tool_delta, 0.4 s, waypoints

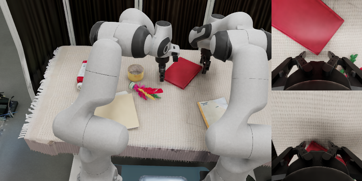R 384 1076 1190, -6 100 -2, -4 -3 -100, 85. L 146 1077 1129, 4 100 -3, -4 -2 -100, 85. Camera 1098, 0 73 68, 100 0 0

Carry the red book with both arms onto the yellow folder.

R497496508503501500500 L507491510502501500500
